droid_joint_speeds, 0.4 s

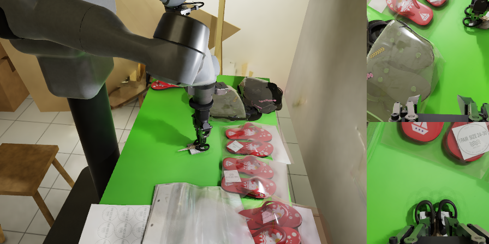R joints 21 76 -92 91 150 -27 52, 374 12 25, 1 0 -100, 47 -88 0, 23. L joints -81 -44 147 -136 -99 22 -17, 298 230 191, 24 -15 -96, -75 -65 -9, 56. Camera 417 -737 748, -11 76 -64, 99 14 0

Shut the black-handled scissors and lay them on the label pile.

[0.05, -0.01, 0.01, 0.05, 0.05, 0.00, 0.03, 0.75, 0.00, 0.00, 0.00, 0.00, 0.00, 0.00, 0.00, 0.36]
